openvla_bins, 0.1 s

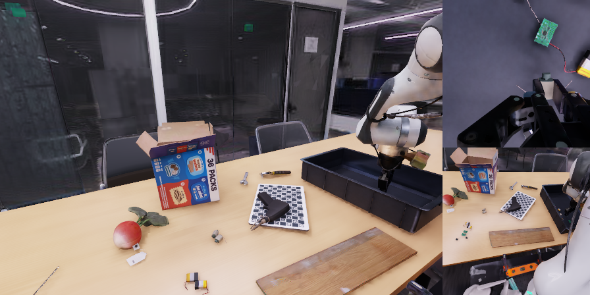R 646 180 860, 5 95 31, -73 24 -64, 18. Camera 506, -2 -95 -32

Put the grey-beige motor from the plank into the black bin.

128 128 128 128 128 128 1
